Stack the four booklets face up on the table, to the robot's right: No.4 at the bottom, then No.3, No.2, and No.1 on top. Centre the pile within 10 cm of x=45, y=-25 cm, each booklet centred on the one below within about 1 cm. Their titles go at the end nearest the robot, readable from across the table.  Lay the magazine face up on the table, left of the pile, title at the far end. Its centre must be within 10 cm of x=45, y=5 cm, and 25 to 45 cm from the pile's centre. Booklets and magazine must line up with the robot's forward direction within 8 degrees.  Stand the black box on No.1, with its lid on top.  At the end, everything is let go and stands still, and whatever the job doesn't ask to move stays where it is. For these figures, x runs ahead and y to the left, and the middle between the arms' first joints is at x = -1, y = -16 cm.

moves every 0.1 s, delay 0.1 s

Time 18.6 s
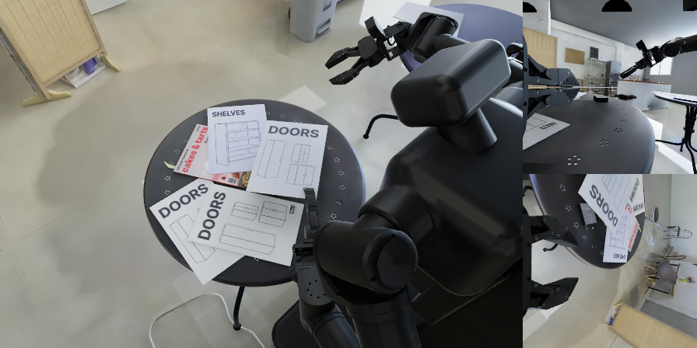C555 R554711500421562500488485598064e662658433 L529721394495507600509599493002e551682256

L483501524499496501499
L478497530500494502499
L484498520501496502499
L485498520501496501499e485511511
L480501524499494501499e482513515
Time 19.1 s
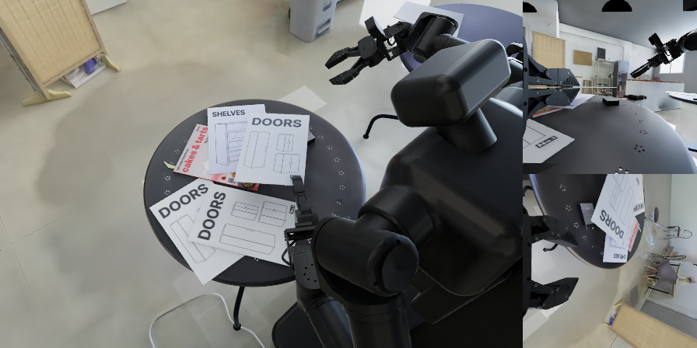C555 R554711500421562500488485598064e662658433 L520723404486509599507599491002e547688263

L479498530500494501499
L488497520500496500499
L486498520500496500499e487510515
L481500525499495500499e483512520
L478499530499494501499
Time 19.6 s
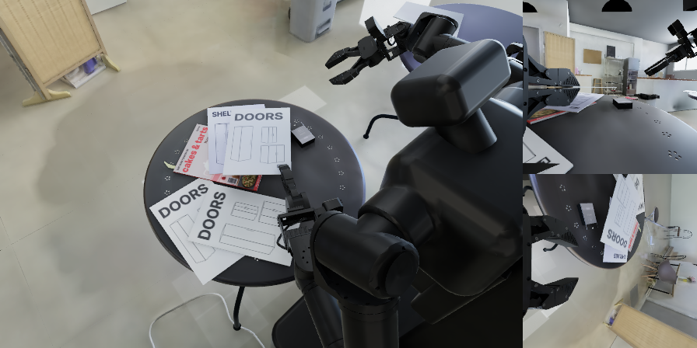C555 R554711500421562500488485598064e662658433 L511723416477512597507599490002e542694271

L486498520500496500499
L488499518501496500499e485507515
L485501519500495500499e481507517
L488499521499497500499
L490499517500497499499
